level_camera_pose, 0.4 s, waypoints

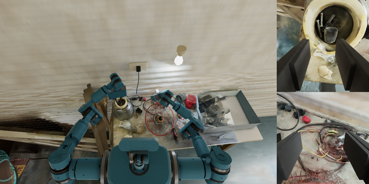R 140 1233 793, -23 84 48, 90 0 43, 51. L -177 1166 712, -1 100 -1, 97 1 24, 29. Camera 1405, -1 83 56, 100 1 0
R535808448477584548590500543051 L456791428499600499597501524029

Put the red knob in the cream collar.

R517831454476584548587498549051 L423789415499600500599501515029
